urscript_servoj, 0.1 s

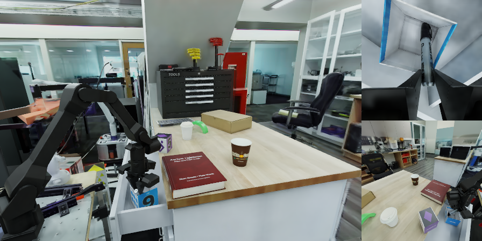R joints 30 128 70 -37 0 -3, 298 170 -55, -8 -4 -100, 54 -84 0, 17. Camera 246 -472 414, 35 90 -27, 93 -37 -3
servoj([0.5206, 2.2417, 1.2292, -0.6447, 0.0026, -0.0513])
rq_move(204)

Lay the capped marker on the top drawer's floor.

servoj([0.5207, 2.2166, 1.2230, -0.6619, 0.0026, -0.0512])
rq_move(220)
